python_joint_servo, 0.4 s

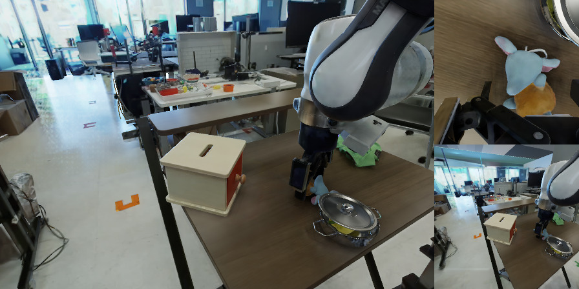R joints 12 49 0 -108 0 156 -14, 589 118 16, -2 -1 -100, -43 90 0, 89. Camera 264 457 356, 84 -30 -46, -35 -94 -2
arm.servo_j([0.201, 0.855, -0.008, -1.888, 0.001, 2.727, -0.245])
arm.gripper.move(0.089)

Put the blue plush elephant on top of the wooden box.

arm.servo_j([0.200, 0.859, -0.007, -1.895, 0.001, 2.763, -0.246])
